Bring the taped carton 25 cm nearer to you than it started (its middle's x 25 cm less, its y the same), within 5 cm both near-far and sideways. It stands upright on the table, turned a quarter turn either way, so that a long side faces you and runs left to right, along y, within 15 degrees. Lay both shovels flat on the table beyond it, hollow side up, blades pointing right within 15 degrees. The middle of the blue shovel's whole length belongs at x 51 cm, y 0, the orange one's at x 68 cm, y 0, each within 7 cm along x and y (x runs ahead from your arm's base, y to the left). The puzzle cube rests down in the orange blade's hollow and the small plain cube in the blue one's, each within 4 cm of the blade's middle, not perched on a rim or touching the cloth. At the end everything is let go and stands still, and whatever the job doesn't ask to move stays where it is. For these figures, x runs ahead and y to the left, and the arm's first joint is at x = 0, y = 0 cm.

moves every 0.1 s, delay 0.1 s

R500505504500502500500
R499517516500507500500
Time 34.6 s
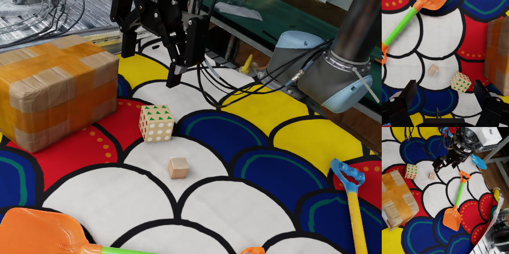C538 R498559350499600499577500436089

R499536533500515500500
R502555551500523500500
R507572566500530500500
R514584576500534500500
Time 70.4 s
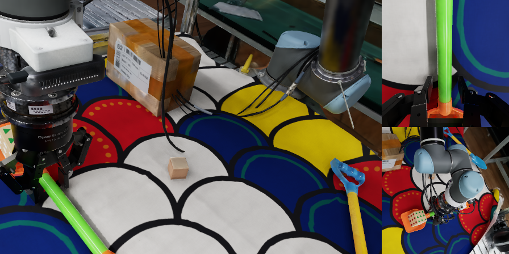C538 R466610333500600500569500572045

R500481500500500500509
R499476499499500500509
R499474499499500500505
R500473499
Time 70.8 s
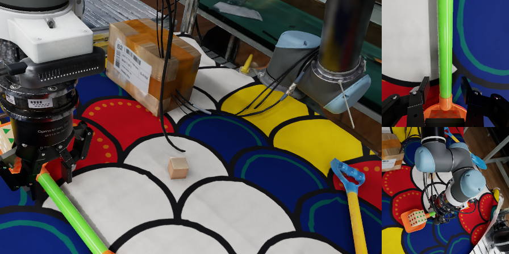C538 R466607333500600500569499572054

R500472499
R500475499
R499481499
R499487499
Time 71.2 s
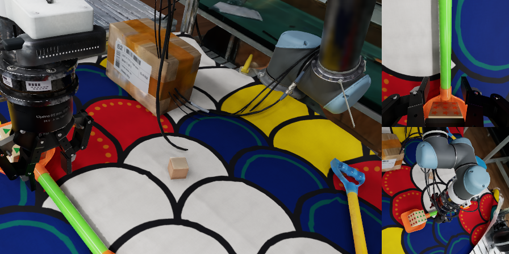C538 R466601333501600500569500572053

R499491499
R499494499
R499496500
R499497500
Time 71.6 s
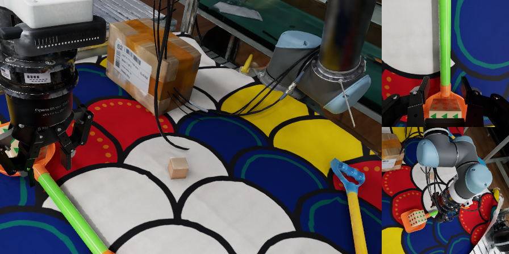C538 R466599332501600500569500572053

R500498500
hold
hold
hold
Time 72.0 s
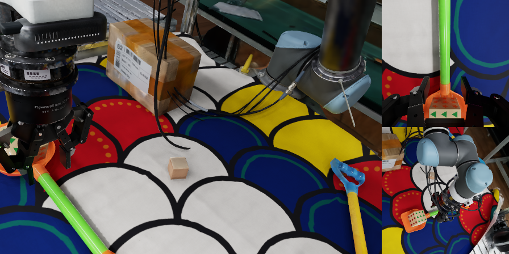C538 R466599332500600500569500572053

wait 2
R504501497501498500500
R517500490500493500500
R536499480500484500500
R561498468500474500500
R586497458500463500500
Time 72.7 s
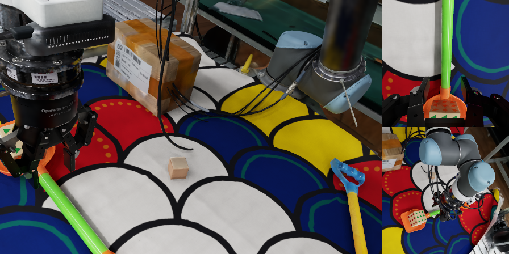C538 R470598330500600500565500576053

R611497452500454500500
R633497451500445500500
R608498463500455500500
R621498468500450501500
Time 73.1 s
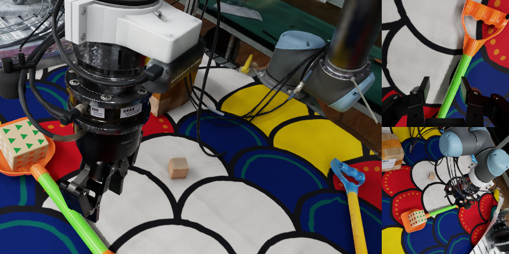C538 R494598319501600499535500594053

R634499474500445501500
R609500481500456501500
R624501487500449500500
R635502495501444500500
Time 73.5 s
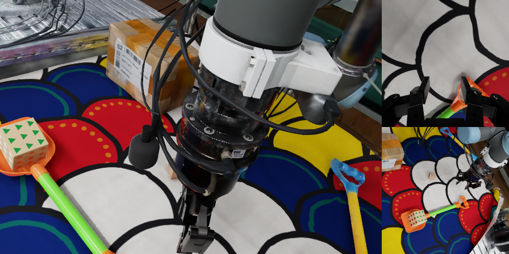C538 R523597312500600499494501600053

R609502499501455500500
R620503507500449500500
R624504516500446500500
R632506524500442500500
